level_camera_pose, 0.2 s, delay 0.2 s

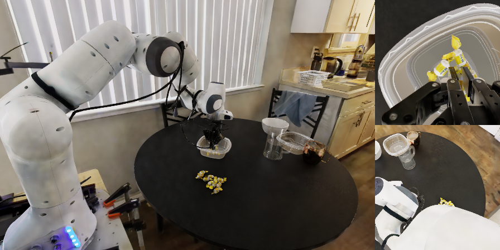R 139 542 928, -1 100 -1, -65 0 76, 12. Camera 583, 0 41 91, 100 -1 0
R535636482499600499435500576012

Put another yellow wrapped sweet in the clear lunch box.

R534635482499600499435500576026
